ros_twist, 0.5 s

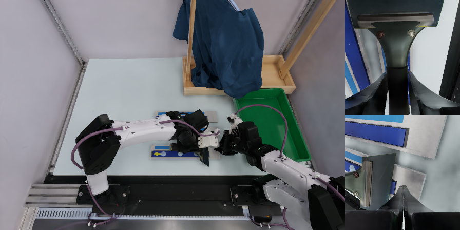R 197 -163 39, 51 52 -68, 19 -85 -50, 0. L 180 -29 69, 2 -33 -94, -100 2 -3, 28. Camera -126 11 858, 51 2 -86, 1 -100 -2

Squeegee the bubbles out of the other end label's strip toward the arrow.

right_twist: {linear: {x: -0.001, y: 0.001, z: -0.001}, angular: {x: 0.01, y: 0.01, z: 0.01}}
right_gripper: {position: 0.000}
left_twist: {linear: {x: 0.000, y: -0.001, z: 0.000}, angular: {x: 0.00, y: -0.02, z: 0.00}}
left_gripper: {position: 0.000}
